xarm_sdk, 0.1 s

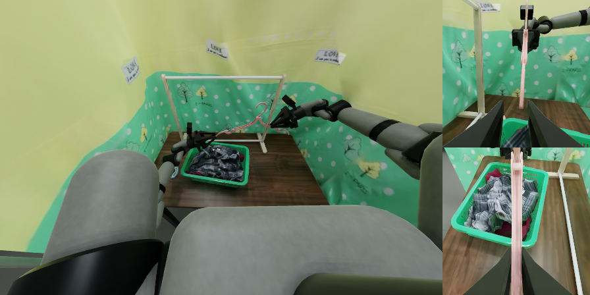R 551 -195 304, -6 85 -52, 100 7 1, 10. L 537 90 251, 14 -96 25, -99 -14 1, 24. Base. Camera 63 58 661, 69 -1 -72, -1 -100 0
right.set_servo_cartesian([550.6, -195.5, 304.1, 179.0, -58.3, 95.0])
right.set_gripper_position(90)
left.set_servo_cartesian([536.6, 90.4, 251.3, 2.3, -75.5, 95.9])
left.set_gripper_position(227)
base.move(0.0, 0.0, 0.0)

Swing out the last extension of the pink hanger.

right.set_servo_cartesian([552.0, -193.5, 320.2, 183.0, -57.7, 88.4])
right.set_gripper_position(0)
left.set_servo_cartesian([541.2, 104.3, 277.1, -1.4, -71.7, 104.4])
left.set_gripper_position(339)
